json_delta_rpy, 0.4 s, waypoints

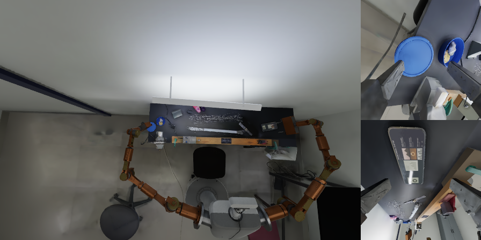R 628 -571 109, -8 32 -94, -98 -21 2, 84. L 603 677 72, 26 -34 -90, 43 -79 43, 59. Camera 456 387 1507, 15 -1 -99, 3 -100 2

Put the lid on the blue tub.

{"right": {"position": {"x": -0.1, "y": -0.4, "z": -2.6}, "rotation": {"roll": -0.5, "pitch": 0.5, "yaw": -0.2}}, "left": {"position": {"x": -14.8, "y": 17.7, "z": -1.6}, "rotation": {"roll": -4.1, "pitch": 1.6, "yaw": 4.9}, "grip": 0.72}}
